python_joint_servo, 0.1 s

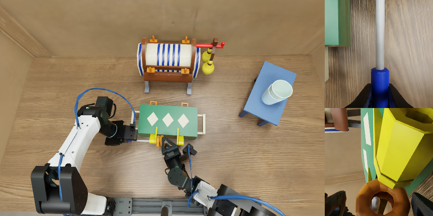R joints 60 99 16 62 33 102, 258 9 97, 86 41 -30, -27 -12 -95, 65. L joints -1 102 71 -68 20 92, 273 183 92, -19 -34 -92, -98 6 18, 16. Camera 148 -5 869, 33 3 -94, 0 -100 -3
right.servo_j([1.041, 1.724, 0.283, 1.077, 0.570, 1.780])
right.gripper.move(0.065)
left.servo_j([-0.015, 1.777, 1.234, -1.185, 0.349, 1.607])
left.gripper.move(0.016)

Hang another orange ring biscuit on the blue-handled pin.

right.servo_j([1.143, 1.569, 0.245, 0.925, 0.654, 1.835])
right.gripper.move(0.064)
left.gripper.move(0.000)
